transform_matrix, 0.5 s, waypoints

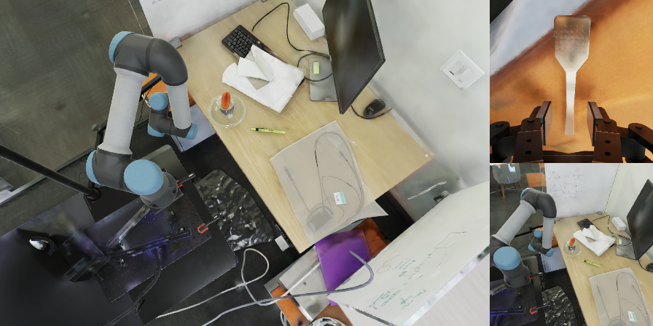R 315 432 -127, 37 38 -85, -72 69 -1, 32. Camera 104 -432 1309, 19 24 -95, 79 -61 0
matrix: -0.585 -0.723 0.368 0.315 -0.617 0.691 0.377 0.432 -0.527 -0.006 -0.850 -0.127; gripper: 0.032

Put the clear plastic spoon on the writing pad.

matrix: -0.583 -0.724 0.369 0.316 -0.618 0.690 0.378 0.434 -0.528 -0.008 -0.849 -0.134
